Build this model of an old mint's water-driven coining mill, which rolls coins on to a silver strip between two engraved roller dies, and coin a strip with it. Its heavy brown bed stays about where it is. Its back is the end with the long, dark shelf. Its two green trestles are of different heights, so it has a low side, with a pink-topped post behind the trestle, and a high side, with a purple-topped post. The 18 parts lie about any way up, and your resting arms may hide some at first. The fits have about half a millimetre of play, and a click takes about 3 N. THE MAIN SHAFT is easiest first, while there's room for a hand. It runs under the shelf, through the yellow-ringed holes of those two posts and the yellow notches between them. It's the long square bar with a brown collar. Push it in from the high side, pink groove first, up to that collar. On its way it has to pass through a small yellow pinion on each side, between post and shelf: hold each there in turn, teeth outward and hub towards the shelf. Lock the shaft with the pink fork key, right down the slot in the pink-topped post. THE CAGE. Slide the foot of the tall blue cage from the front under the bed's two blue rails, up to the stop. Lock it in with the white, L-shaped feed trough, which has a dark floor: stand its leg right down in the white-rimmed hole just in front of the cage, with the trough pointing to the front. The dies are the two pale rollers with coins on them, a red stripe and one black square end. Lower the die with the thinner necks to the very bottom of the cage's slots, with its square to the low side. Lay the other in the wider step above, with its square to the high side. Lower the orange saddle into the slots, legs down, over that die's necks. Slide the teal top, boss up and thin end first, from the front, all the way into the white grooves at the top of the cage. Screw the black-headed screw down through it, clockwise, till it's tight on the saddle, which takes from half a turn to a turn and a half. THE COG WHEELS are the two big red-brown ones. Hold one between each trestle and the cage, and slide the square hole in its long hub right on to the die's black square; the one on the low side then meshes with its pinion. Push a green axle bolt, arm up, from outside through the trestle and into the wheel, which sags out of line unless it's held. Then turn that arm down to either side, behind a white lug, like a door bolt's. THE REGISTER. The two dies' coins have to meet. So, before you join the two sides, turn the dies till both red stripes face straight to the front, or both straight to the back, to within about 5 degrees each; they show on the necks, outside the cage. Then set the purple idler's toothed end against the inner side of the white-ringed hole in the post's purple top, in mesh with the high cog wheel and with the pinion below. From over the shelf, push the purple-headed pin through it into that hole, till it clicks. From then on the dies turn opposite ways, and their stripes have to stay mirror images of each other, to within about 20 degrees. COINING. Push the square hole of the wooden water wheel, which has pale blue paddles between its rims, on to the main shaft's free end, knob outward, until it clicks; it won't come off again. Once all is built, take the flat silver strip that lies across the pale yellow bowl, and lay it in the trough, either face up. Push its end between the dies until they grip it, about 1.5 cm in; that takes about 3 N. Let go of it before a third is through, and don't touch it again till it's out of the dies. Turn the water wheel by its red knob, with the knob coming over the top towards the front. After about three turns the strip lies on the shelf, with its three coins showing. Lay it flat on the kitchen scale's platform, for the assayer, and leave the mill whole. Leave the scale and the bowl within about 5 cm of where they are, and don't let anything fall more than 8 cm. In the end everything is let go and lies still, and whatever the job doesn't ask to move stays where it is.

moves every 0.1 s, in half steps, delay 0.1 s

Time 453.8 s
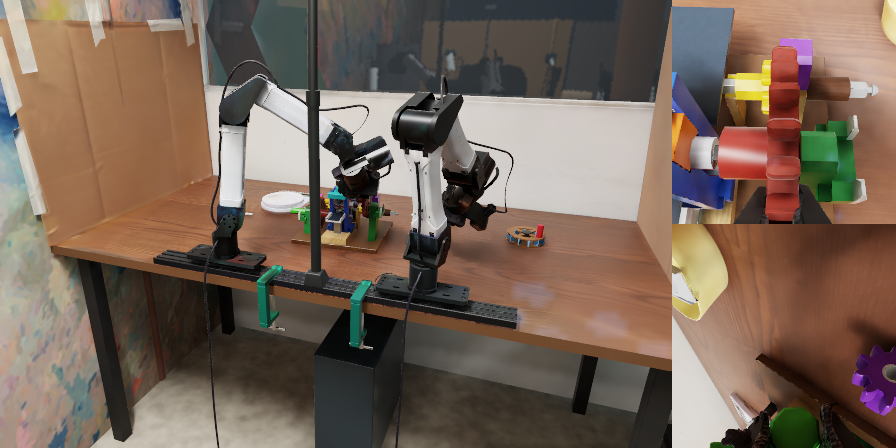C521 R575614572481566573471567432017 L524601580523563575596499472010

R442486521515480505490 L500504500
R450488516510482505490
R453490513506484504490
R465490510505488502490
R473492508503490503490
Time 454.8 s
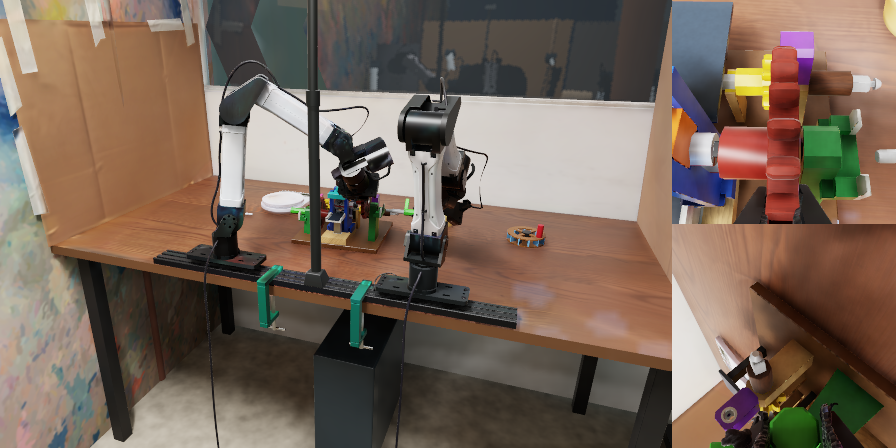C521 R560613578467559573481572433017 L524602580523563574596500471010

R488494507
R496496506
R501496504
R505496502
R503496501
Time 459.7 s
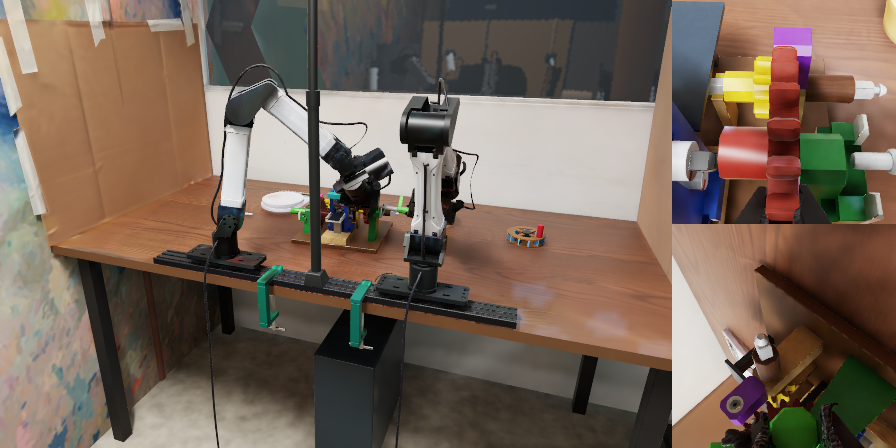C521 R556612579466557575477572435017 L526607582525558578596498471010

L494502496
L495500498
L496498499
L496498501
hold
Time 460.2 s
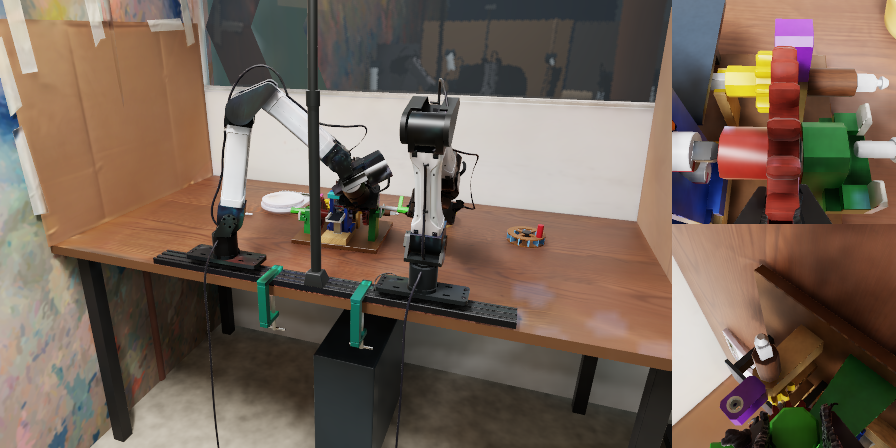C521 R556612579466557575477572435017 L525608582524557578596500471010

hold
L501494502
L500494500
L500494500
L500494500
L500496500
hold
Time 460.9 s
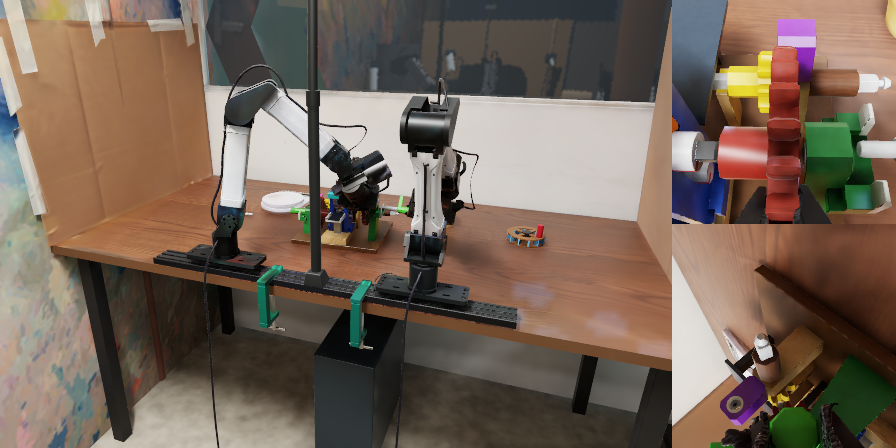C521 R556612579466557575477572435017 L525608582524557578596500471010

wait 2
L497498503
L495494504
L495498504
L494502502
L496506501
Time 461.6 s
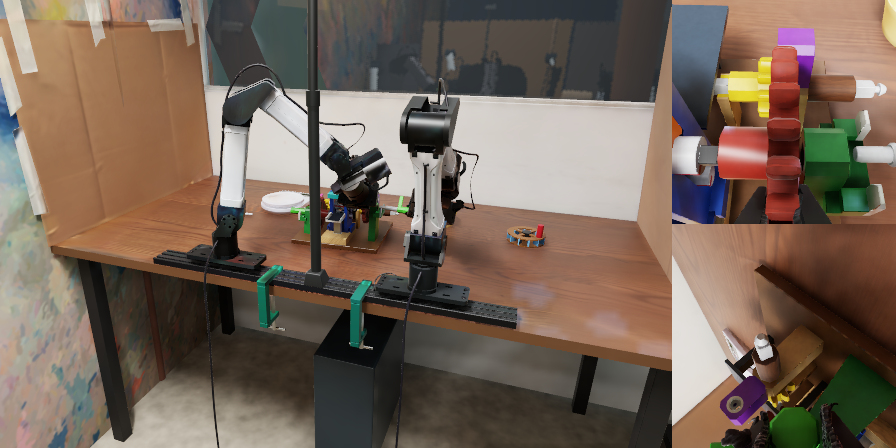C521 R556612579466557575477572435017 L525606582525556579596498471010

L496506501
L496506501
L496506501
L496506501
L498506501
L498506501
L498506501
L498506501
L498504501
L498504501
L499504503
L499504503
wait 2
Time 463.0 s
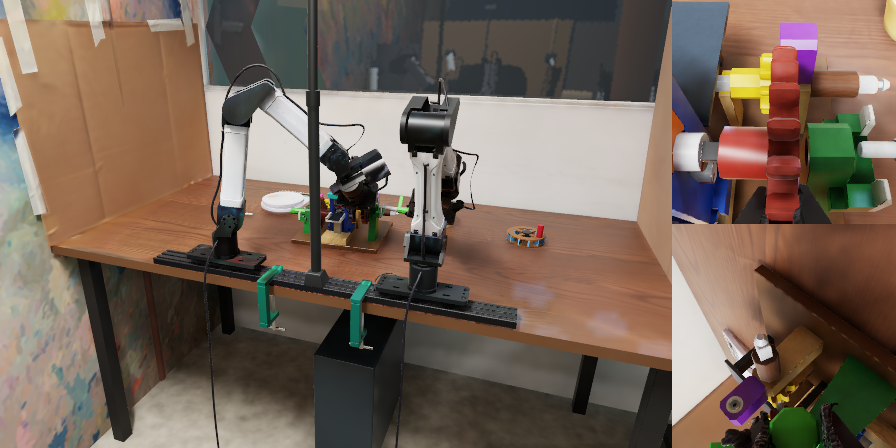C521 R556612579466557575477572435017 L524607582525557578595499470010

hold
L498504505500498500491
L495508508
L496508506
L497504503
L496502501
L494502502
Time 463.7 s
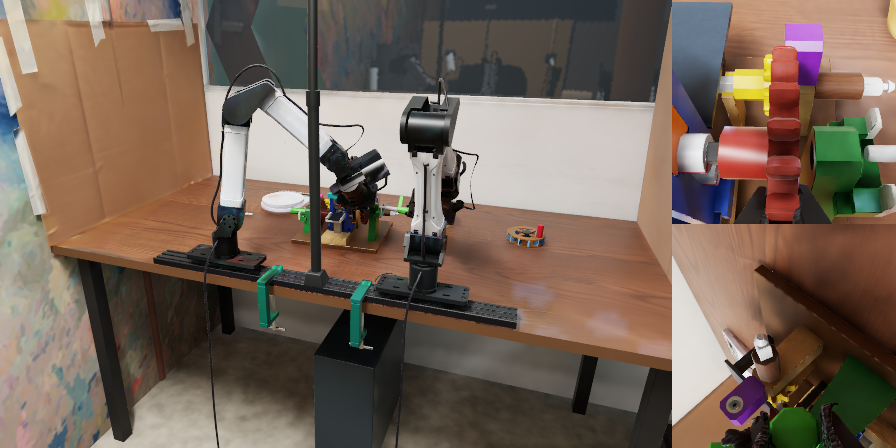C521 R556612579466557575477572435017 L524607582525557579596499470010

L494500502
L492500503
L491500503
L489502504
L487500505
L489500504
L489500504
L492500503
L494500502
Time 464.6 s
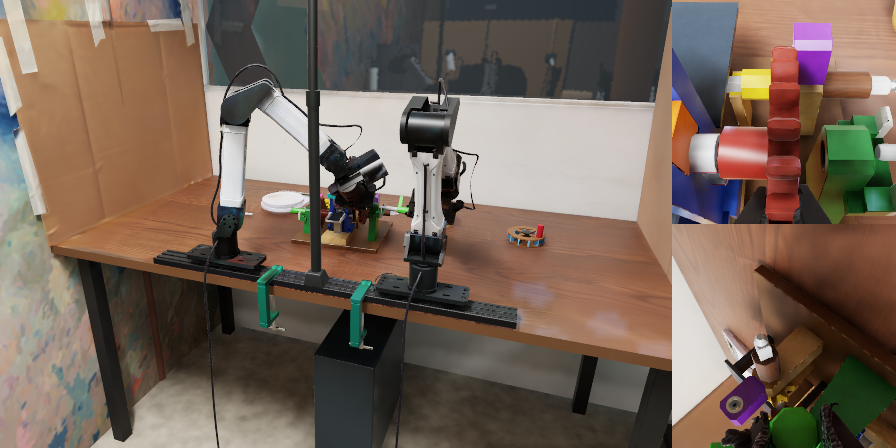C521 R556612579466557575477572435017 L522607583524557579596500470010

L496500501
L494500502
L496500501
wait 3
R496500499
R491502499
R487502498
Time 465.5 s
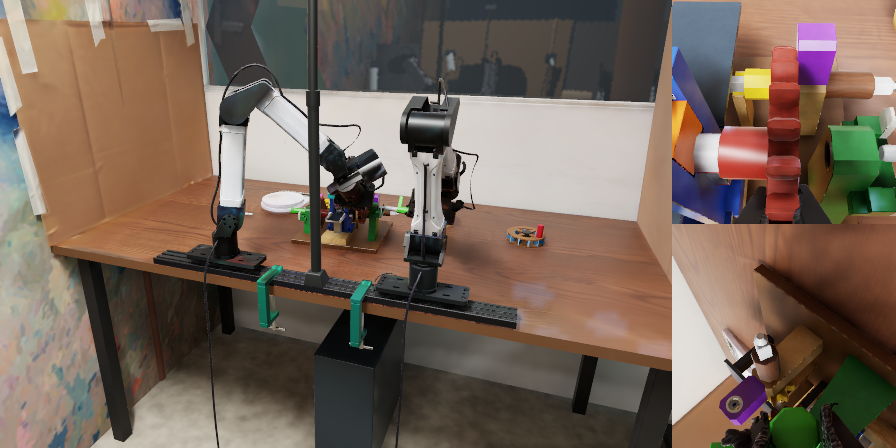C521 R555612579466557575477572435017 L522607583525557579596499471010

R489502498
R492500501501502497490
R492496503
R492496503
R495494504
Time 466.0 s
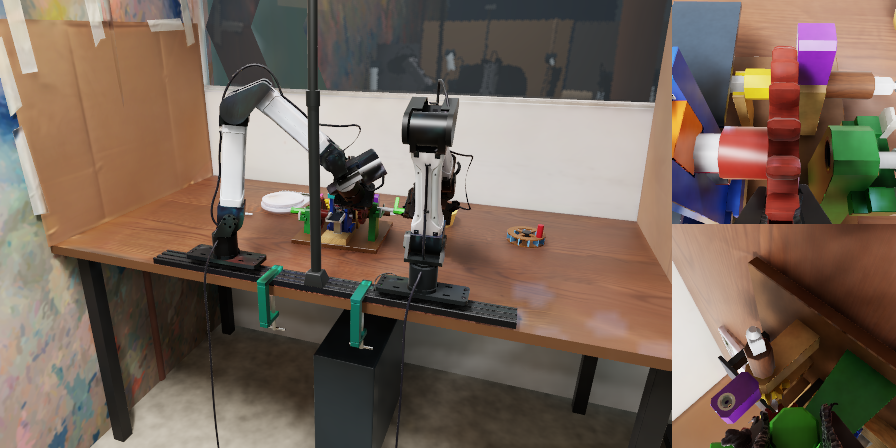C521 R553613579466557575478572434017 L522607583525557579596499471010

R497494503
R501494502
R501494502
R501494502
R501494502
R500494500
R500494500
R500496500
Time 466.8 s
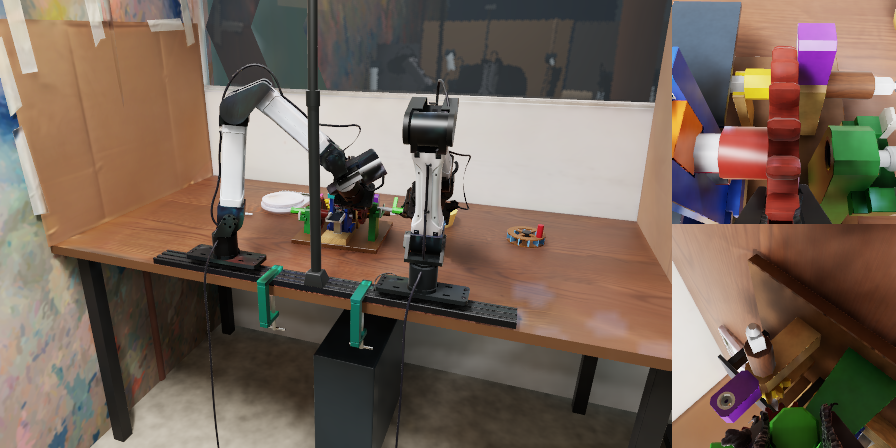C521 R552612580466557575478572435017 L522607583525557579596499471010

hold
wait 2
R494500500
R487502500
R485502501
R488502502
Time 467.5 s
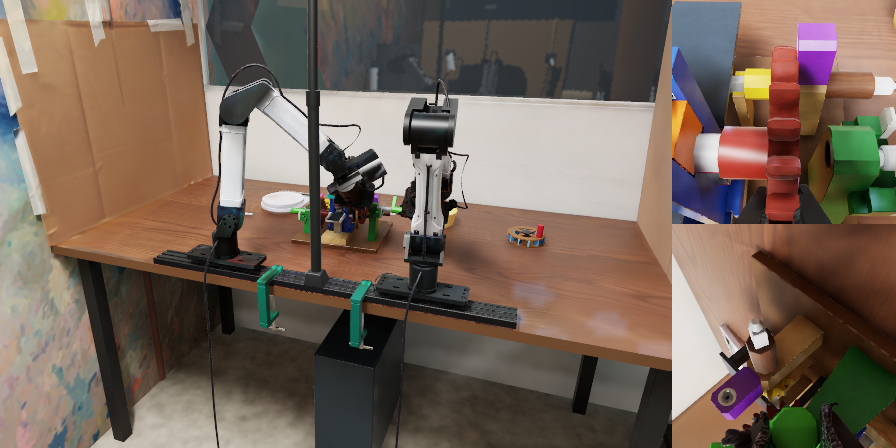C521 R551612580467557575478573435017 L522607583525557579596499471010

R487500505
R487500505
R487500505
R487500505
R491500503
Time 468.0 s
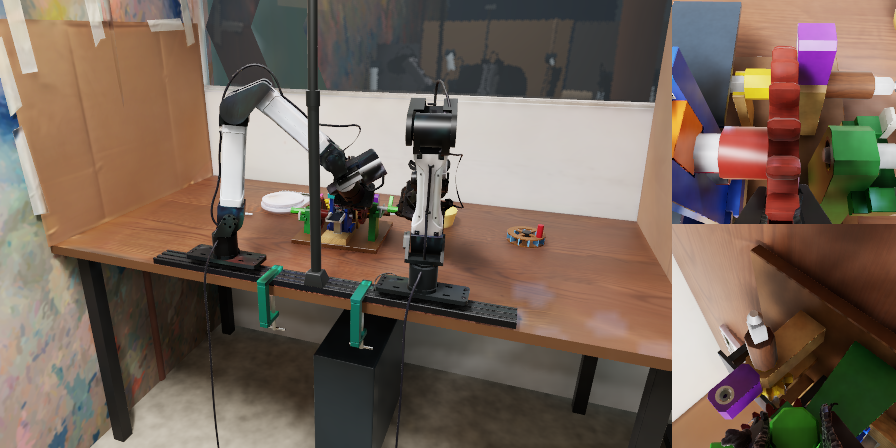C521 R549612581468557576478573435017 L522607583525557579596499471010

R494500502
R496500501
hold
hold
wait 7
R494500502496498501490
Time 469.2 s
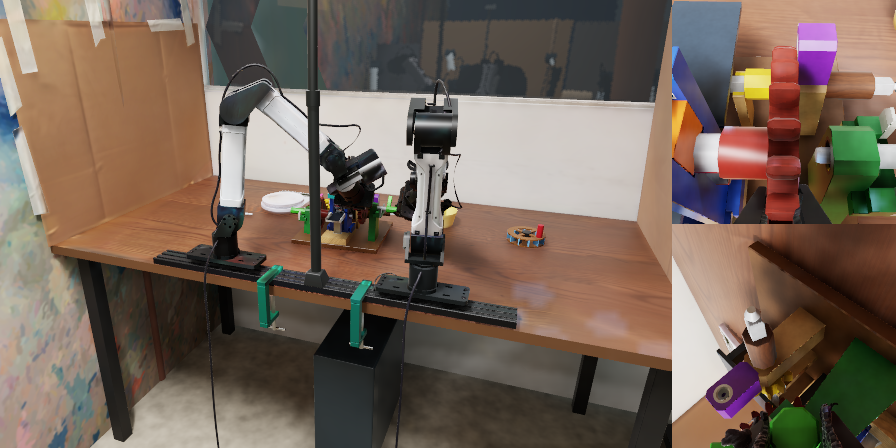C521 R548612581467557575478573435017 L522607583525557579596499471010

R491502503492498501490
R488502502496498499490
R489500500499500498490
R490498502506500498490
R490498502509498497490
R490498502506498500490
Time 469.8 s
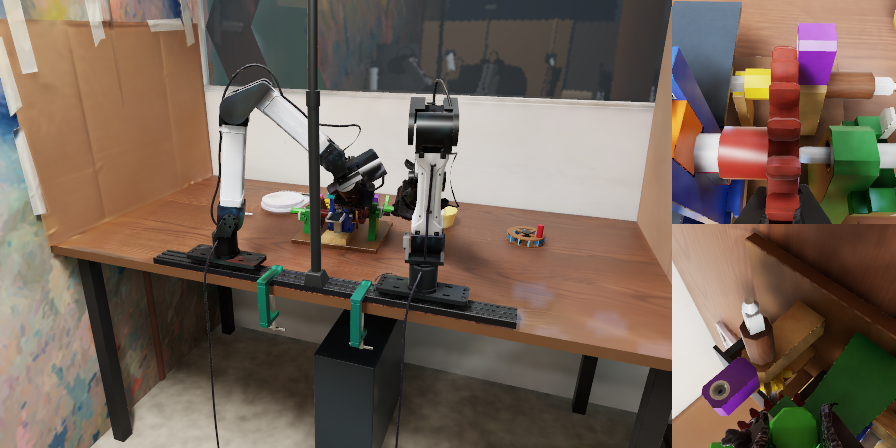C521 R546612582467557575478573435017 L522607583525557579596499471010

R491498503
R489496504497498503490
R486496503492498503490
R484498502492498503490
R483502500494498502490
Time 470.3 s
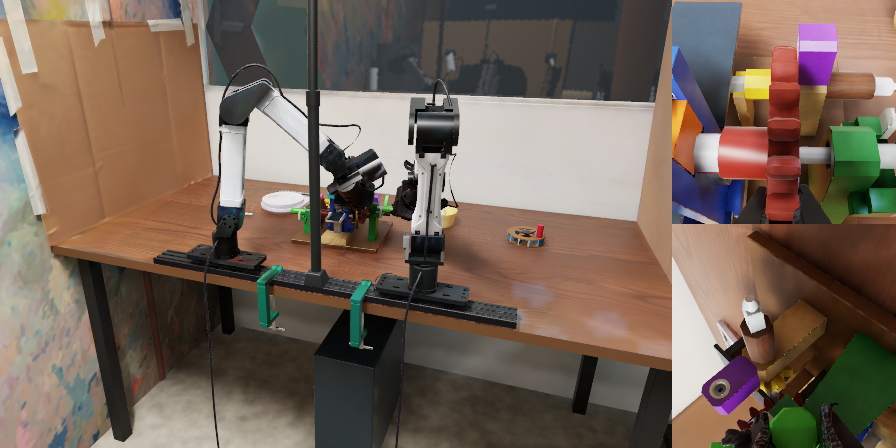C521 R546612582467557575478573435017 L522607583525557579596499471010

R484500502500498500490
R482496504504498501490
R482496504
R484498504
R484498502
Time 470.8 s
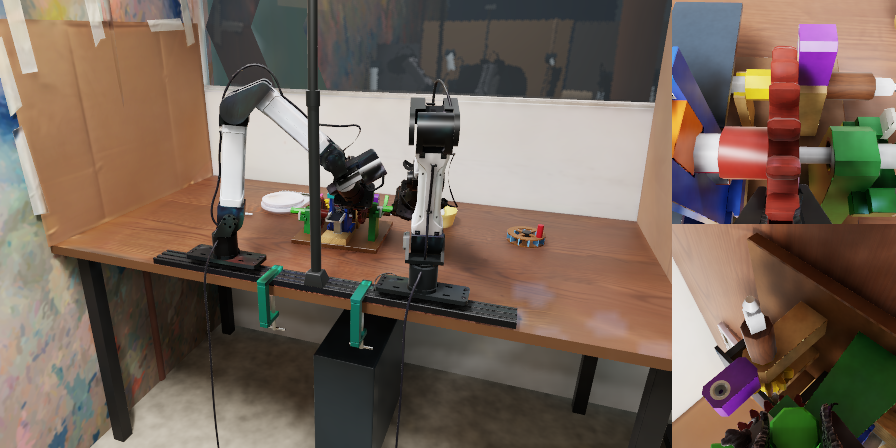C521 R546612582468557575478573435017 L522607583524557579596499471010

R484498502
R484498502
R484498502
R484498502
R484498502
R484498502
R484498502
R484498502
R484498502
R484498502
R488498502 L501496502497500499491
R492500501 L501490502494500500491
R492500501 L501490502490500502491
R492500501 L505490502487500500491
R492500501 L506490504487498500491
R492500501 L506490504487498500491
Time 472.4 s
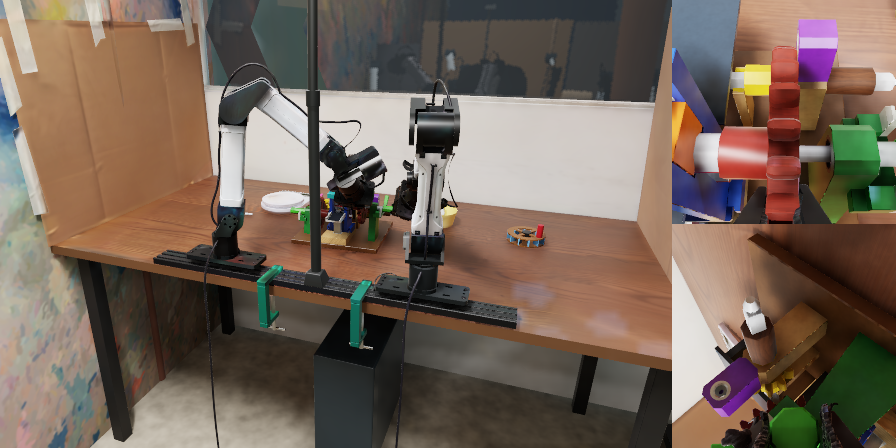C521 R546612582468557576478573435017 L522607583524561576595499470010

R487500500 L506492504487498500491
R483500500 L506492504487498500491
R483500500 L506492504487498500491
R484500502 L506492504487498500491
R484500502 L505494502489498500491
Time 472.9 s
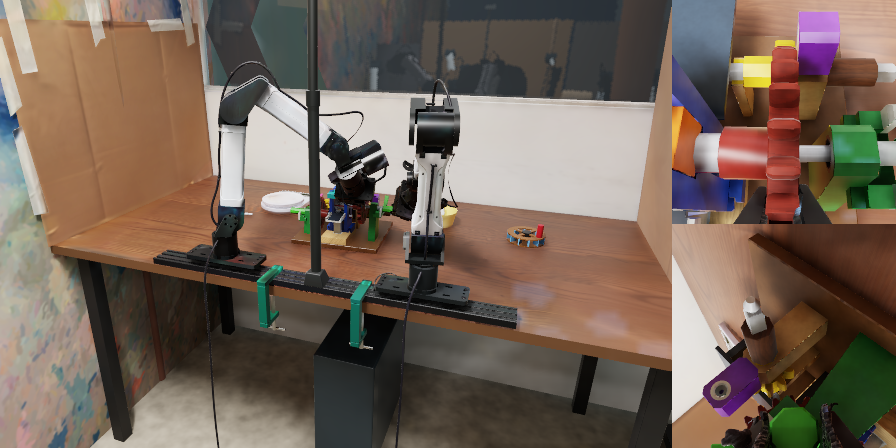C521 R546612582468557576478573436017 L522607583522568570595499470010

R484500502 L504496501490498502491
R484500502 L504496501494498500491
R484500502 L504498501
R484500502 L504498501
R484500502 L503498501
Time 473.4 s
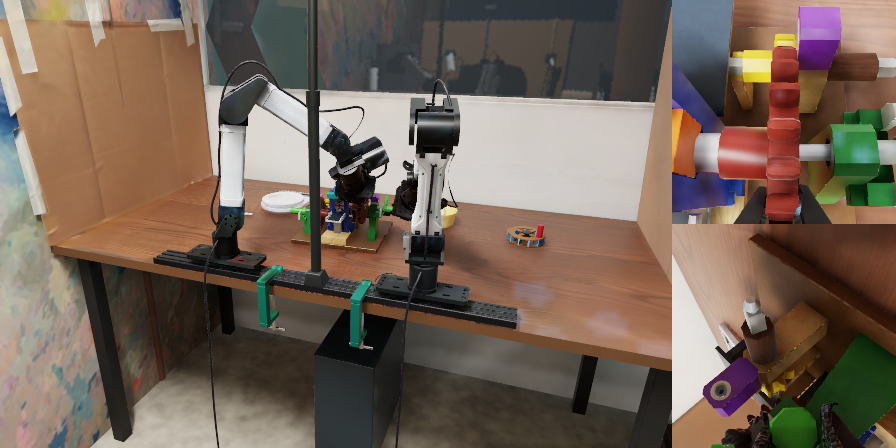C521 R546612582468557576478573436017 L522606583522571567595499470010

R484500502 L504498501
R484500502 L504498501
R484500502
R484500502
R484500502
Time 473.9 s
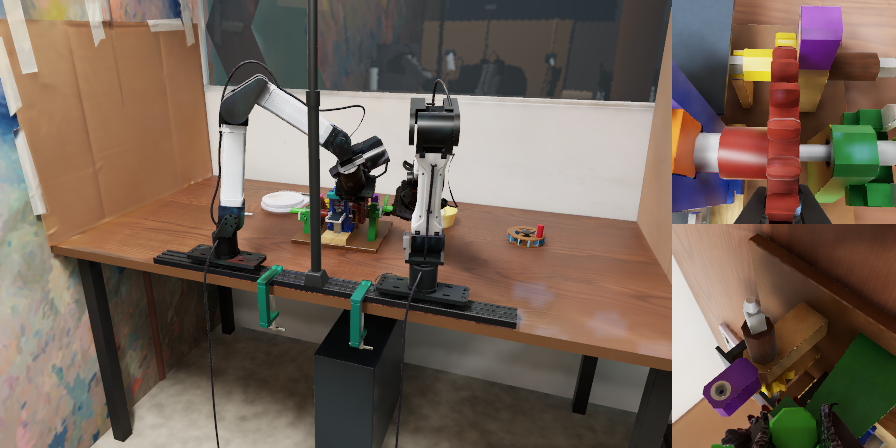C521 R546612582468557576478573436017 L522606583521572567596498471010

R484500502
R484500502
R484500502
R484500502
R491498499495496504490 L501500497
R499494498489496506490 L502502493500502500491
R493496498493494505490 L502502493502502499491
R488498496503494503490 L502500493504502499491
R488498496511492500490 L500502494506502500491
R488500496516494498490 L497504492508502499491
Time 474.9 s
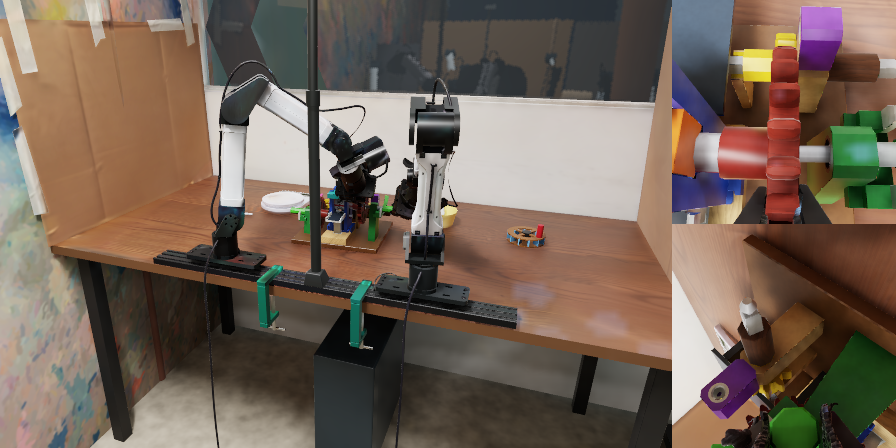C521 R546612582468559575477572434017 L522606583521571567596498472010

R489498498511494500490 L498506494508502499491
R488496502504494501490 L495506493508502499491
R488496502493494505490 L495506493508502499491
R486494503488494507490 L495506493510502498491
R485496499488494507490 L495506493510502498491
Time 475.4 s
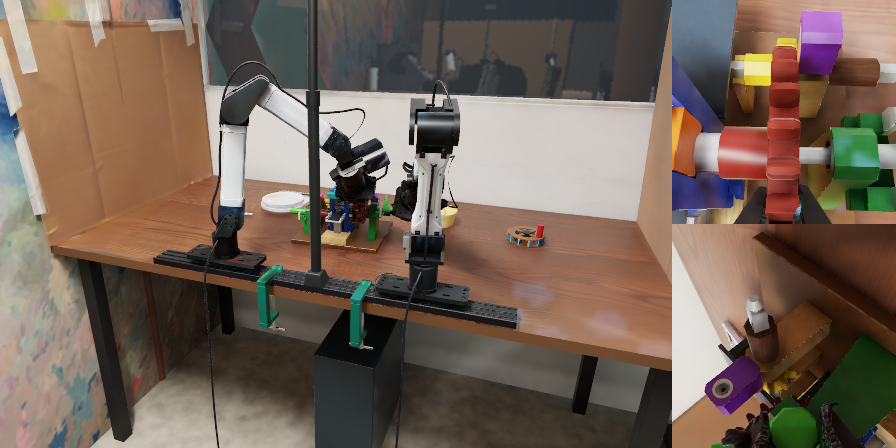C521 R546612582468556576478574436017 L522606583521568570596499472010

R484498497491494505490 L495506493508504499491
R482500498501494502490 L497506492508504499491
R482500498510494498490 L497506492506504500491
R482498502515494499490 L498502494506504498491
R482494504514494497490 L501500496506504498491
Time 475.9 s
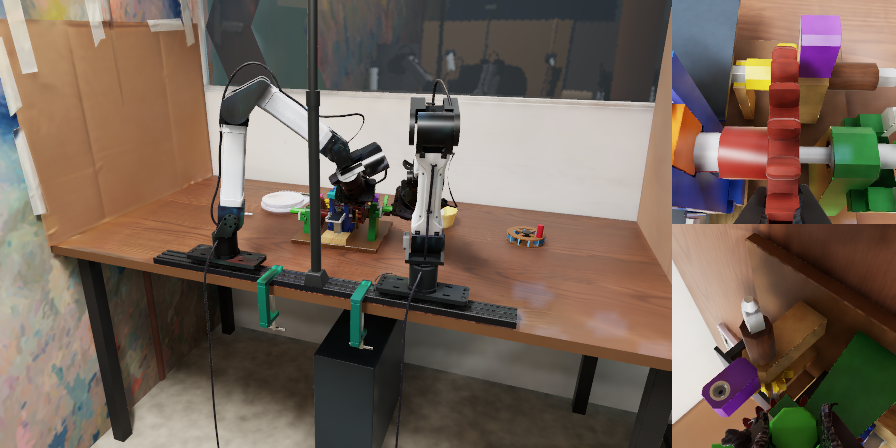C521 R546612582468557576477573436017 L522607583522565573596499472010

R482496502503494501490 L501500496
R479498501492494503490 L501500496
R482498502492494503490 L500500494
R482496504495496504490 L500500494
R482498504 L501500496
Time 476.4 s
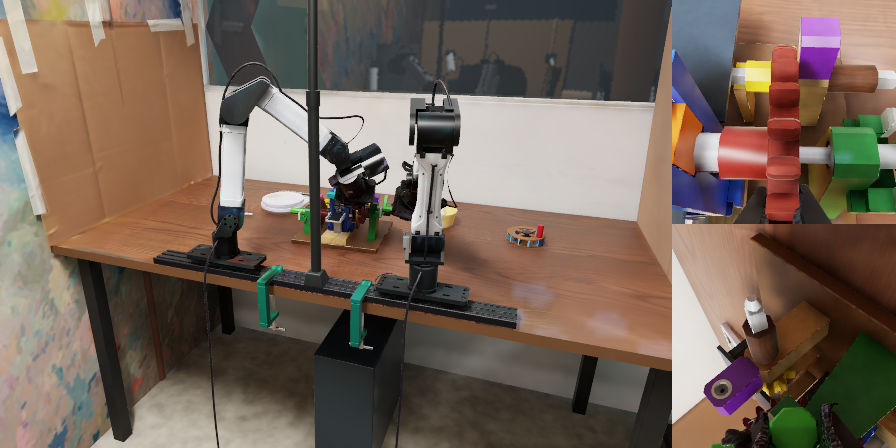C521 R546612582469557576478574436017 L522607583522563574596499472010

R482498504 L501500496
R482498504 L501500496
R482498502 L501500496
R482498502 L501500496
R482498504 L501500496
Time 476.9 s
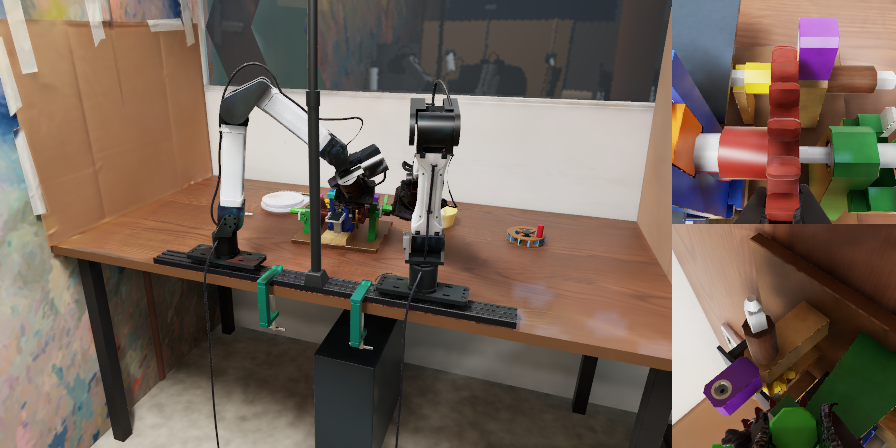C521 R546612582469557576477574436017 L522607583523562575596500471010

R482498502499494503490
R482498502499494503490
R482498502499494503490
R482498502499494503490
R482498502499494503490
R482498502499494503490
R484498502499494503490
R490496502495494504490 L500500500498500501514
R496494499489492506490 L500500500498500501508
R490496497495492504490 L499500498500500500505
R486496497503490503490 L501498502
R485498495511490500490 L499496503
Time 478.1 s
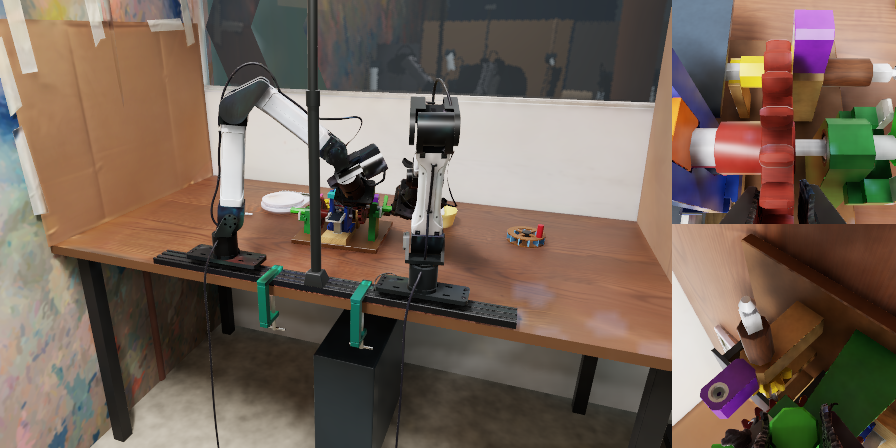C521 R546612582468559574477571433017 L522607582524564573595499470018

R485500495515490499490 L497496503
R489498498511492500490 L499496503
R490496502504494501490 L499498504
R490494502495494504490 L499496504
R490494502489494506490 L499498503
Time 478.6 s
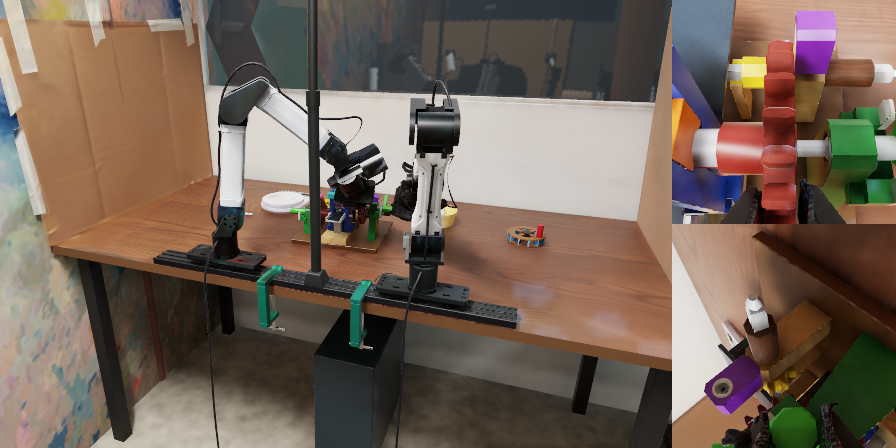C521 R546612582468556577478574437017 L522607582524563574595499470018

R487496498489494506490
R483498495493492505490
R484500497501494504490
R484500497509494501490
R483498500513494500490
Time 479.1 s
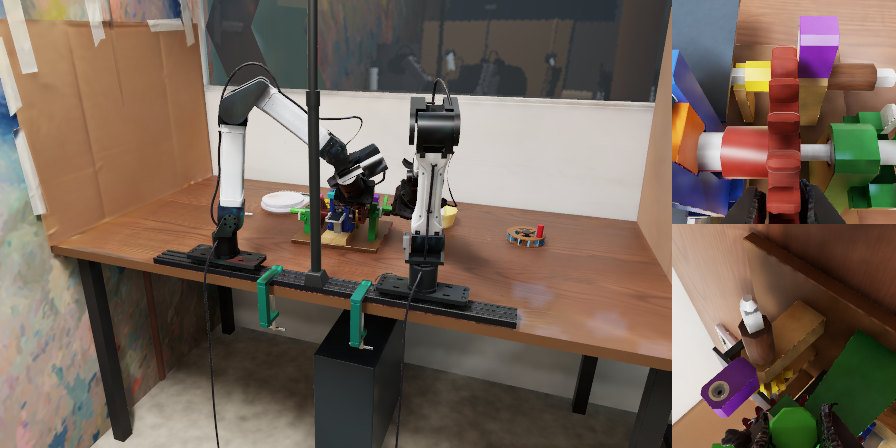C521 R546612582468558575477572434017 L522607583523563574596500471018

R484494504512494498490
R484496502503494501490
R483498500494494502490
R485498501494496502490
R484498502496496501490
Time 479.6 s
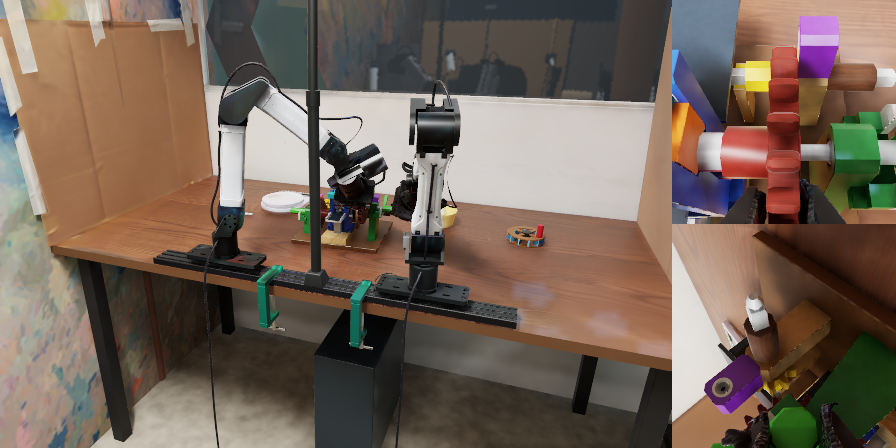C521 R545612583468556577478574437017 L522607583523563574596500471018

R485498501
R485498501
R485498501497496503490
R484498502497496503490
R485498501
R484498502497496503490
R484498502
R485498501
R485498501499494503490
R484498502497494503490
R484498502497494503490
R484498502
R484498502
R490496497499492503490
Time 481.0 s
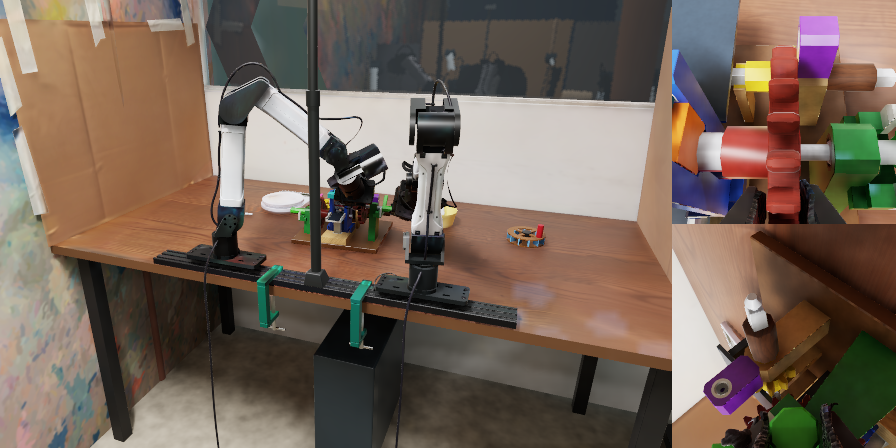C521 R545612583468556576478574436017 L522607583523563574596500471018

R496494495499490504490
R487494494500488506490
R478492493500484506490
R476492492500484506490
R476492494500484506490
R475492494501484508490
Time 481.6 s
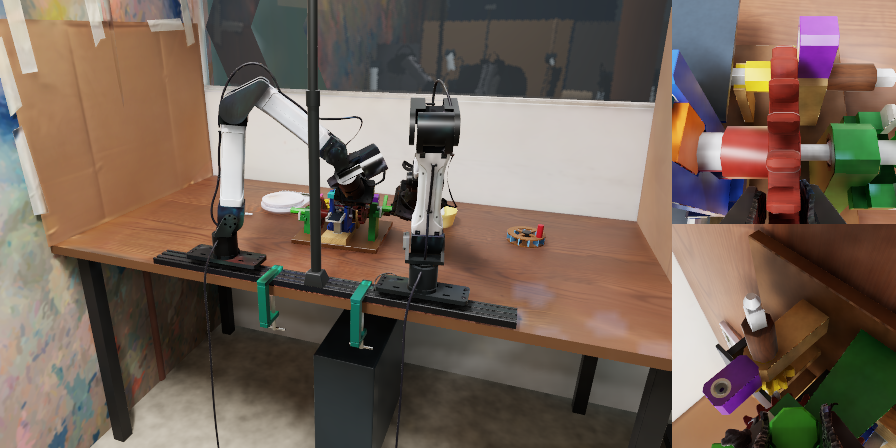C521 R545612582468557576478573436017 L522607583523563574596500471018

R475492494501486508490
R473494495500486506490
R473494495500486506490
R471494496500486506490
R471494496500486506490
R470496498500488506490
R470496498500488506490
R470496498500488506490
R470496498499488504490
R468496499499490504490
R468496501499490504490
R468498501499490504490
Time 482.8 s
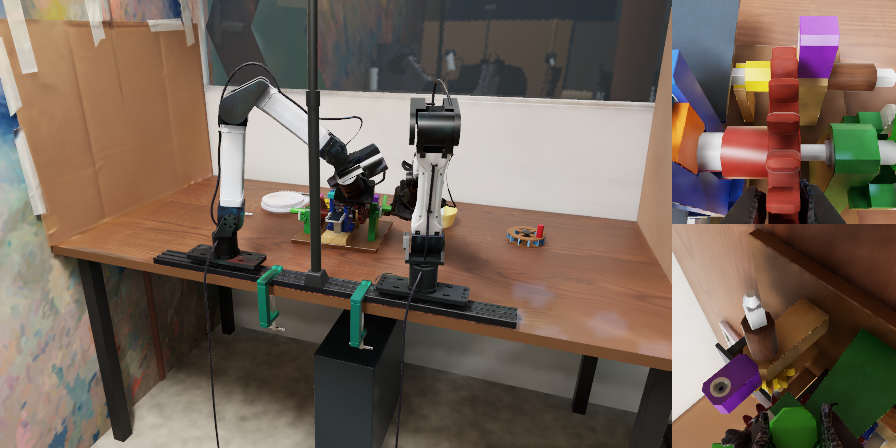C521 R545612583468557576478573436017 L522607583523563574596500471018

R470496500499490504490
R473498501499492504490
R475498501499492504490
R479498501499494504490
R481498500499494503490
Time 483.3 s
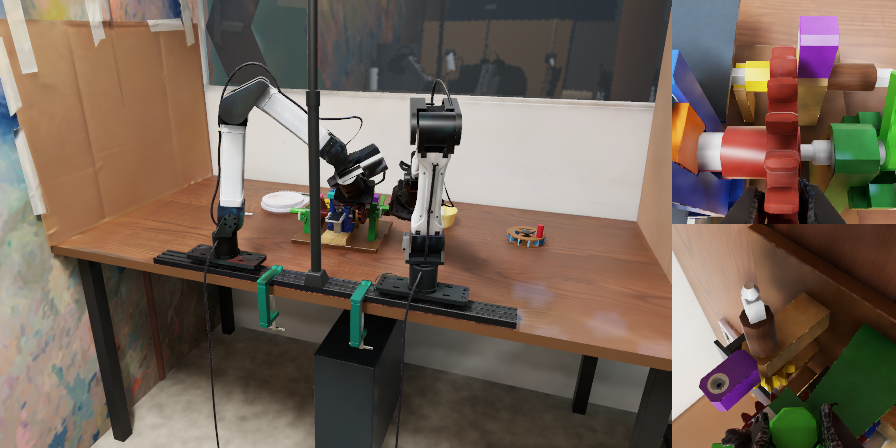C521 R544612583468557576478573436017 L522607583523563574596500471018

R483498500499494503490
R483496500501494502490
R485498499501492502490
R485498499501492502490
R485498499499494503490
